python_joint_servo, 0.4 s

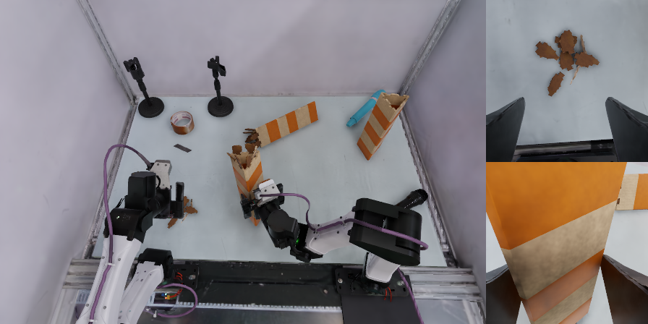R joints 73 97 31 60 46 3, 234 36 132, 90 44 -7, 44 -90 4, 75. L joints -4 36 39 -52 -2 -1, 179 294 144, 66 -4 -75, -6 -100 0, 81. Camera -184 21 963, 53 6 -85, 4 -100 -4
right.servo_j([1.279, 1.692, 0.543, 1.040, 0.811, 0.050])
right.gripper.move(0.075)
left.servo_j([-0.076, 0.620, 0.676, -0.916, -0.028, -0.016])
left.gripper.move(0.081)

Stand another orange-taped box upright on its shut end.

right.servo_j([1.285, 1.670, 0.554, 1.053, 0.799, 0.040])
right.gripper.move(0.068)
left.gripper.move(0.082)
